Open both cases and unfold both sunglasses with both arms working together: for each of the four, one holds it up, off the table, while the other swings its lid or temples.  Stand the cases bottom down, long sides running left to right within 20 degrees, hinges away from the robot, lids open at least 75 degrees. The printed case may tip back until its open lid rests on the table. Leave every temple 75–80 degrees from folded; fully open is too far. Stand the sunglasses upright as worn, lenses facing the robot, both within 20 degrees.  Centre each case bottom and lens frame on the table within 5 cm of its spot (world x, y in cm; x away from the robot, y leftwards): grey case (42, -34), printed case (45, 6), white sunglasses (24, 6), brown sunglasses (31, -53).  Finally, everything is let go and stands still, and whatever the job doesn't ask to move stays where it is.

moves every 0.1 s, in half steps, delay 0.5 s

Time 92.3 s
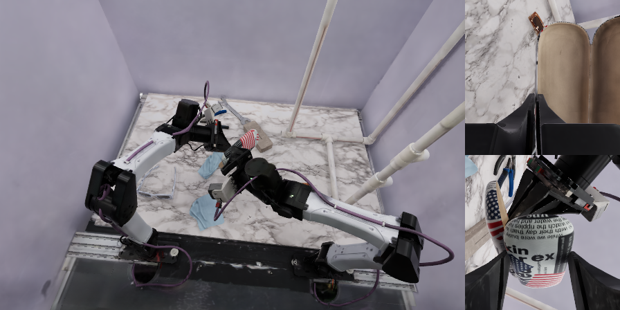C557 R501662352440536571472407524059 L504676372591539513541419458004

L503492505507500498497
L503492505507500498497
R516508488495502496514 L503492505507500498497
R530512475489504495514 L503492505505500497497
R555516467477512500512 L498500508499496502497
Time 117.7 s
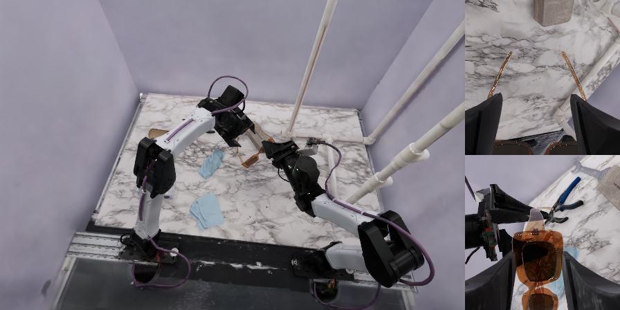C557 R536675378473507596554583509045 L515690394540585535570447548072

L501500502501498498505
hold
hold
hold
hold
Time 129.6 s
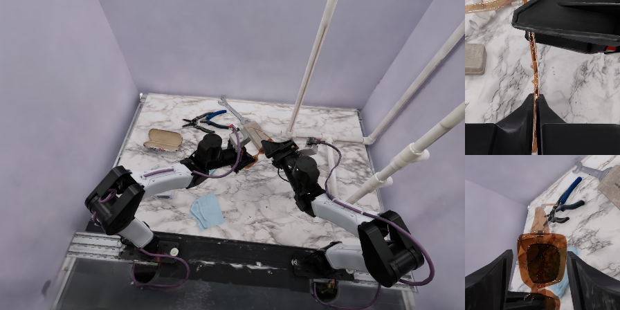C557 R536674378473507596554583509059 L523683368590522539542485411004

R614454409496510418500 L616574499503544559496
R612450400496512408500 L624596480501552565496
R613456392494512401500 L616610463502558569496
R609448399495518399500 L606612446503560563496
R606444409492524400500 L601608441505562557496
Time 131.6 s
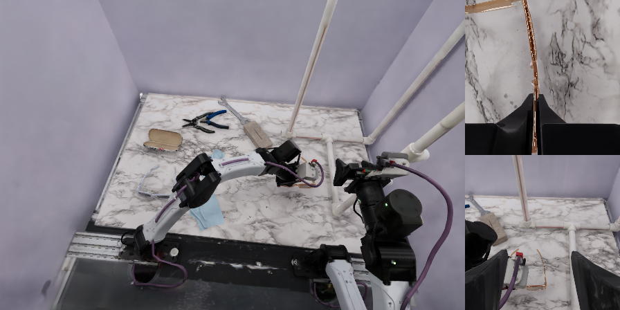C557 R581635337506502600600501494066 L565718357569573495486507401004

L498508501
hold
hold
hold
hold
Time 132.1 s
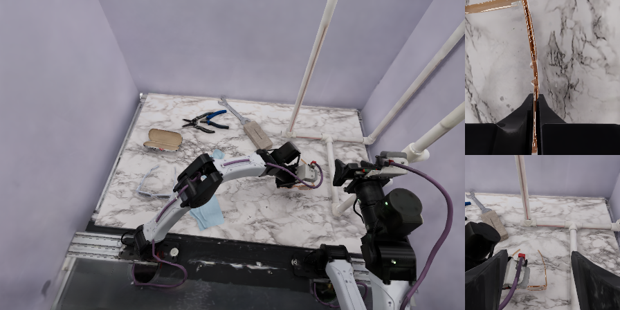C557 R581636337505503600600501495066 L565722357568573494485506401004

hold
L500498500500500500514
L500498500500500500506
L498498499500500500505
hold
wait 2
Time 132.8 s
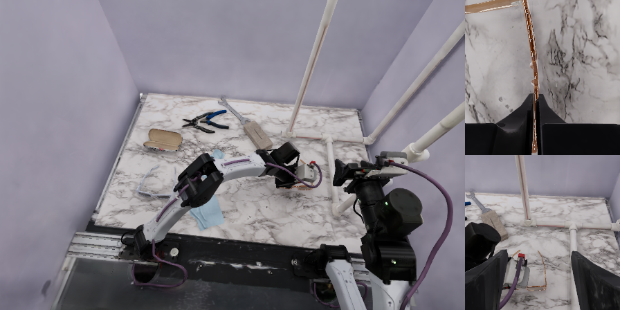C557 R581636337505503600600501495066 L565722357568573493485505401004

hold
L495498496497500503511
L488498492496500507511
R496498507496498499500 L490470497496498505511
R490498514495494496500 L494440500497496503500
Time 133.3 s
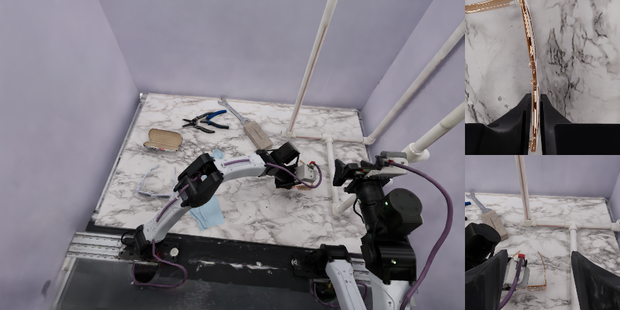C557 R581636337505503600600501495066 L564723357568573493485505401010

R470492558483484495500 L480400521501486498500
R452490599473474493500 L468366541504476493500
R434496642465468490506 L421352559504460493500
R426514662463466490506 L384340574507446491500
R420532663468466489507 L347354572504436493500
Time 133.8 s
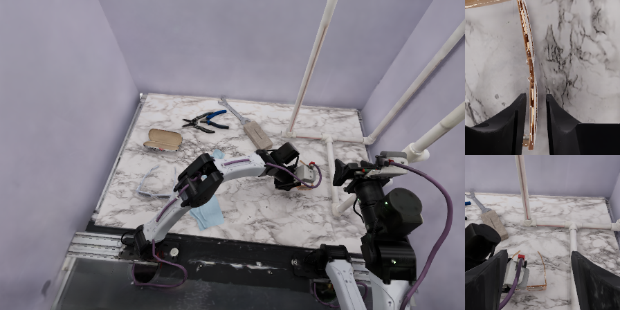C557 R581636338505503600600501495066 L563723356566574492485503401021

R416532653478468490500 L334372567504432495500
R417538645486470492505 L328396552502428494500
R414540638491472493500 L327412542502428492500
R416552632495474495506 L320428527502426492500
R415564630495476495500 L319430523506424487500
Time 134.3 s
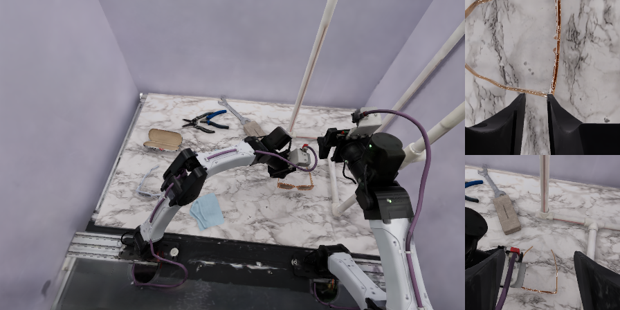C557 R569640366488530595599499513072 L549702366569572506504505400022

R415582622495476495506 L318440512509422484500
R414588615495478495500 L317452504509420482500
R415598605497478495505 L318472489509420482500
R415604597497478495500 L323486480509422482500
R417614583497480495505 L356498479508436486500
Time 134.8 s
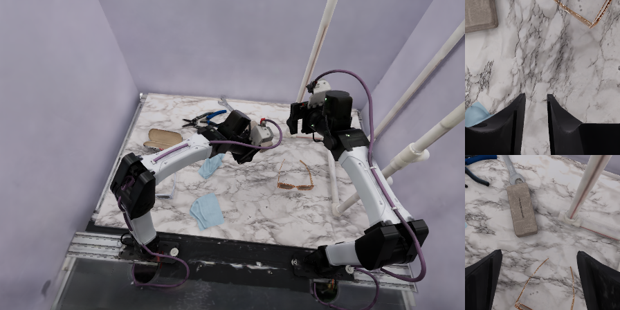C557 R555656392476546586596500527078 L517688373564571531539504408022

R420620573495480495500 L390500484509448488500
R434598552497484495500 L442496499507466491500
R446570539501486498500 L471500507504478495500
R465520523506490500500 L490496514503486497500
R476482518510492501500 L494494513502488499500
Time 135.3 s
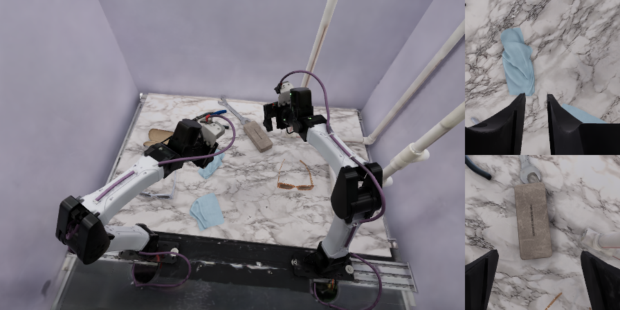C557 R540683414468557576592501538085 L480684370549564559575502434022

R484464514512494501500 L494496513502490499500
R485464510512494501500 L494496513502490499500
R488474505508494500500 L495496511502492499500
R489478501506494500500 L496496507502494499500
R490480499506496500500 L496496505
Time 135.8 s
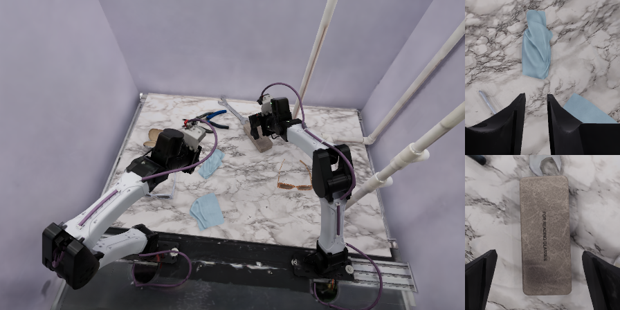C557 R531706421465564568590502544088 L471684367543561567584501445022

R492480500 L499498502
R494482500
R499484502
R504486501
R504486501
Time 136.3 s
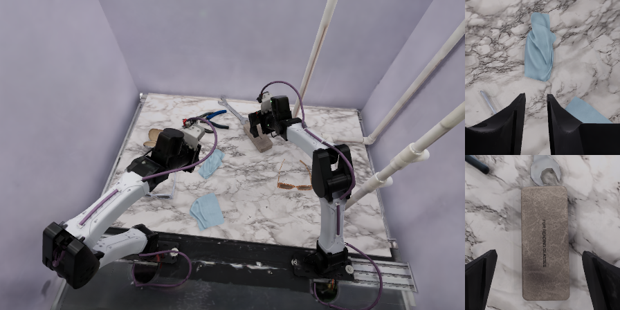C557 R530704422464562569589501546088 L470683368541560569586500448022

R504486501
R504488501
R504488501
R502490501
R502494501
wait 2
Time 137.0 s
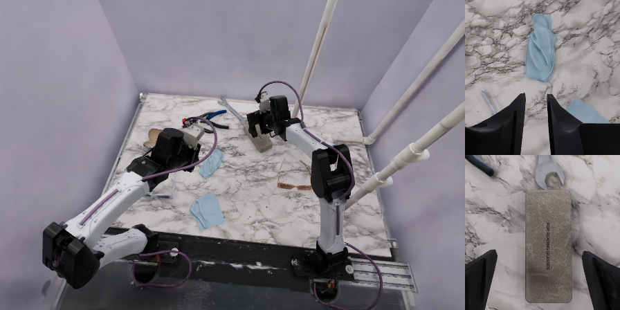C557 R529703422463561570588500547088 L470683369540560569586500449022

R501504498
hold
hold
R502504499
hold
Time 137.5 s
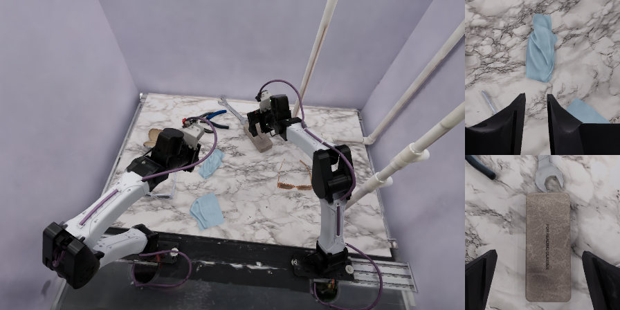C557 R529701422463560571588500547088 L470683369540560569586500449022

hold
R496514515
R491526533504500501500
R489552547
R488586551498502499500
R490616545492502498500
R493612531488502497500
R497592520492500498500
R498568516
R498558514
R499564510
R501572504492500498500
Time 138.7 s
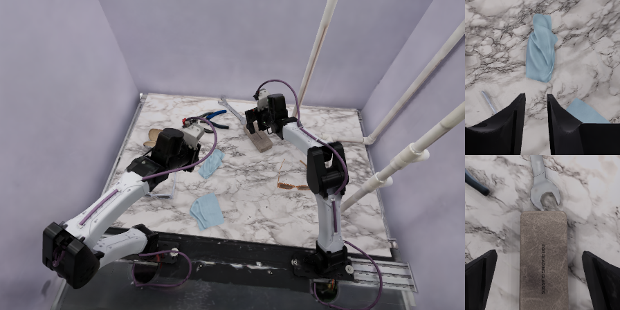C557 R527707429462558572588499547088 L470683369540560569586500449022

R502578501490500497500
R502576499488502497500
R505574497490502497500
R503572497490502497500
R503568497490500497500
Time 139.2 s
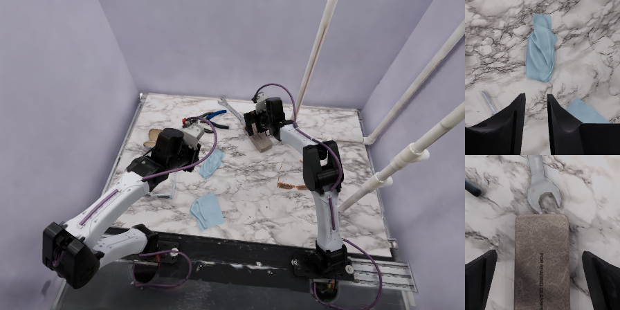C557 R526711432462557573588499547088 L470683369540560569586500449022

R504568495490500497500
R504568493488500497500
R504566493490500497500
R504564493490500497500
R505564491488500497500
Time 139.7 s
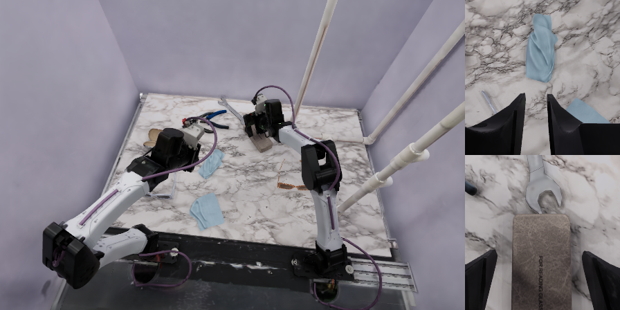C557 R526714432462557573588499547088 L470683369540560569586500449022

R505562489488500497500
R505546489490500497500
R504520493
R505502497
R504496499
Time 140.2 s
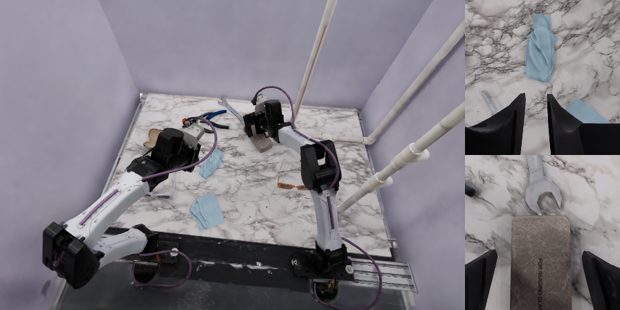C557 R526716433462557573588499547088 L470683369540560569586500449022

R504496499
R504496499
R502496499
R502496499
R501496498
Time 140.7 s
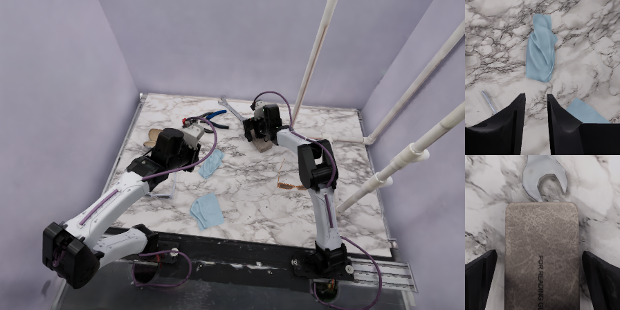C557 R526723431463560570588500547088 L470683369540560569586500449022

R501496498
R500494500
R500494500
R500494500
R500494500
R500494500
R500492500
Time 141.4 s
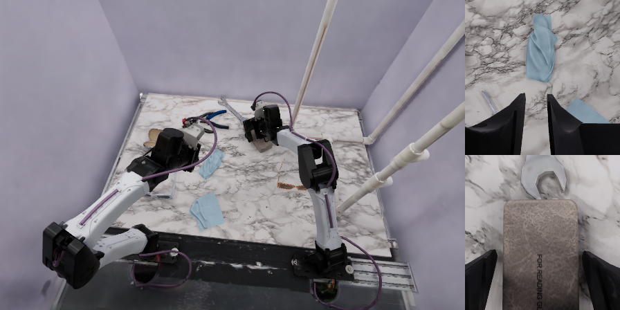C557 R527724431463561570588500547088 L470683369540560569586500449022

R500494500
R500494500
R500494500
R500492500
R500490500
R500488500
R499486502
R499484502
R499484504
R499482504
R498482506
R498482506
R498482506
R498484506
R498486506
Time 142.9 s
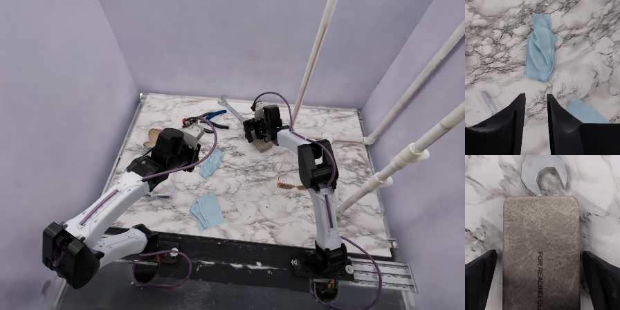C557 R527724431463562569588500547088 L470683369540560569586500449022

R499492504
R499496504
R499496504
R499496504
R499496504
R499496504
R499496504
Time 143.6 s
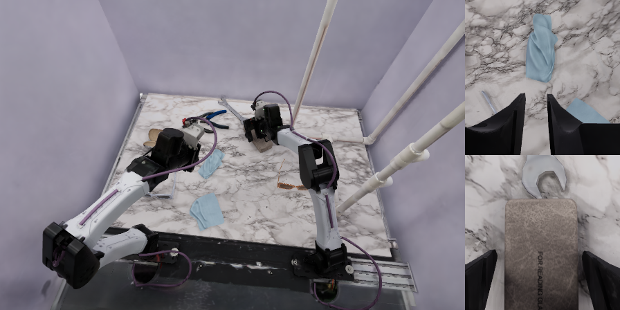C557 R527723431463561570588500547088 L470683369540560569586500449022

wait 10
R500504500
R500506500
R500508500
R500510500
R500510500
R500510500
R500510500
R500510500
R498510499
R500510500
R498508499
R499508498
R500508500
R500508500
R500508500
R501508498
R501508498
R499508498
R501510498
R501510496
R501512496
R501512496
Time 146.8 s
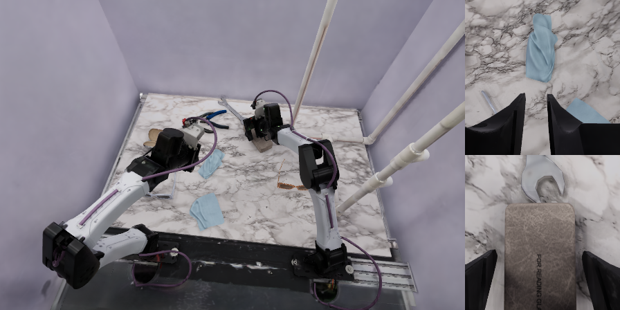C557 R527722432463560571589500547088 L470683369540560569586500449022

R501512496
R501512496
R499512496
R501510496
R501508496
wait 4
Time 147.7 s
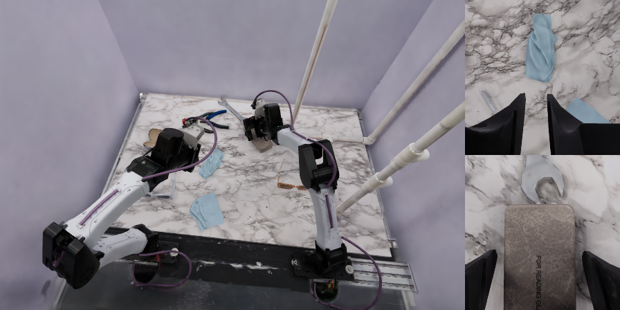C557 R527722432463560571588500547088 L470683369540560569586500449022

R500498500500500500460
R498498499500500500460
R500498500500500500460
R498498499500500500460
R498498499500500500460
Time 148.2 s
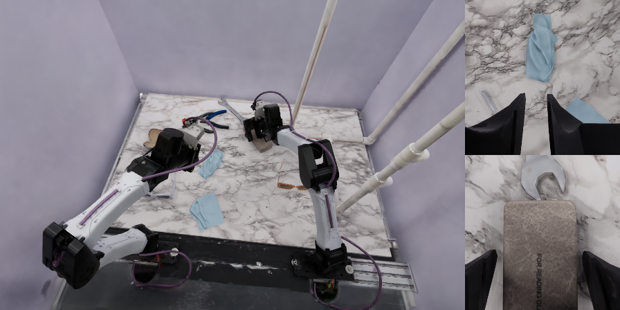C557 R527723431463561570588500547088 L470683369540560569586500449022

R498498499500500500460
R500490492494500500490 L514478525522500504506
R504482485490502499490 L530456550542502505506
R501452475483504502490 L567444560562508509515
R499424465476506506490 L598434564575514508512
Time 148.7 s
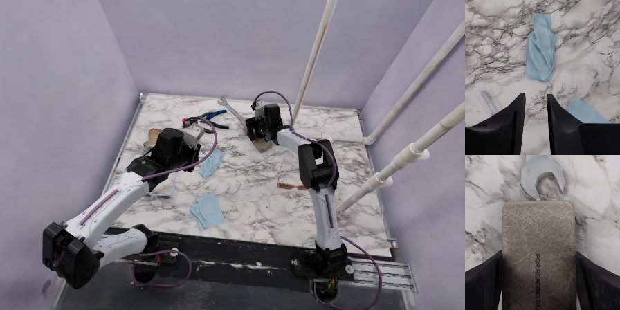C557 R527723431463561570588500547067 L470683369540560569586500449022

R494406432456512515490 L620432547579514505520
R485390403443518526490 L626426533582510502513
R478380369428530536490 L619414506583504492520
R473372348419538540490 L613404488583500485513
R471372332412546540490 L594404459575496477521
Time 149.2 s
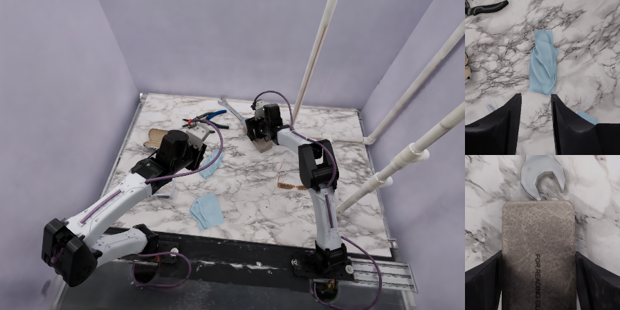C557 R527723431463562569589501546067 L475681371542551575584511446034

R474378323405550538490 L580408441568492471513
R473386318402556533490 L562428417554494469520
R472390316397558528490 L551448404543494470512
R472392329403556521490 L531464417530496475513
R475388344410554517490 L517474436522496479506
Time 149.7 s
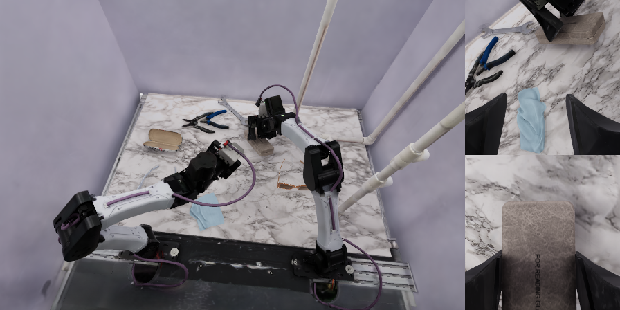C557 R527714415463580546592526529067 L501676368553521582574537444063

R480396376430544512490 L500474471513492483500
R483404402448534508490 L491476495508490486500
R486420432467522506490 L493480504505492489500
R489430451480514505490 L495486505504496493500
R490438462490508506490 L499492504
